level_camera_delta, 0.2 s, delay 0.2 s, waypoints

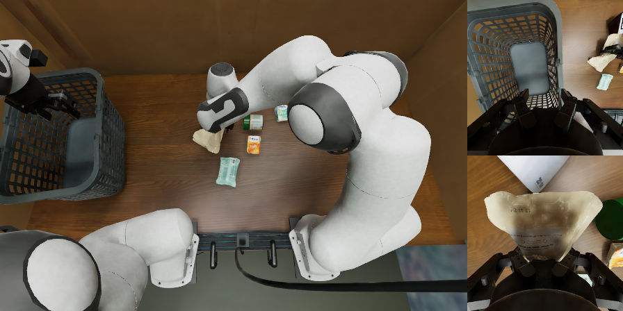R -77 874 439, -13 99 -10, 95 9 -31, 85. L -478 552 313, 0 100 -1, 100 0 4, 72. Camera 907, 0 94 33, 100 0 0

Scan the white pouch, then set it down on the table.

R500519507503501498499 L500501500501500500501
